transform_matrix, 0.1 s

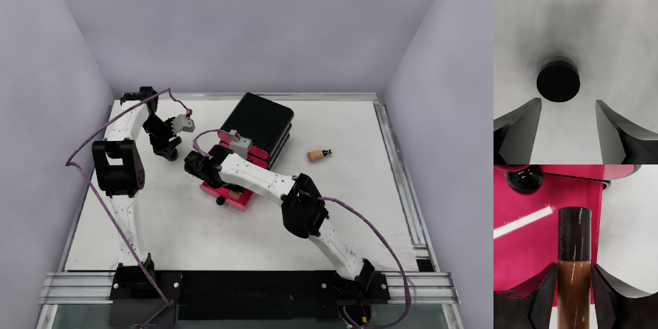R 308 27 101, 54 -39 -74, -41 -89 17, 32. L 456 296 67, 5 -35 -94, -96 -29 5, 58. Camera -147 7 965, 51 0 -86, 0 -100 0
right matrix: 0.733 -0.413 0.540 0.308 -0.213 -0.894 -0.395 0.027 0.646 0.174 -0.743 0.101; gripper: 0.032
left matrix: 0.286 -0.957 0.054 0.456 -0.892 -0.287 -0.349 0.296 0.349 0.052 -0.936 0.067; gripper: 0.058

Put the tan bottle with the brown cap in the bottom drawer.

right matrix: 0.670 -0.452 0.589 0.318 -0.181 -0.869 -0.461 0.014 0.720 0.202 -0.664 0.105; gripper: 0.000
left matrix: 0.237 -0.968 0.082 0.465 -0.881 -0.250 -0.403 0.292 0.411 0.023 -0.912 0.063
